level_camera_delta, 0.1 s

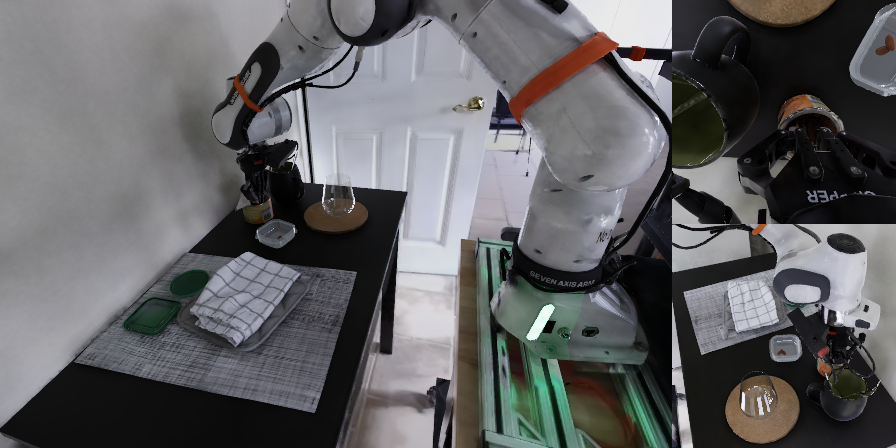R -246 478 875, -5 100 2, -25 0 -97, 10. Camera 521, -3 54 84, 100 5 0

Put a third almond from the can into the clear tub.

R499508498500503503490
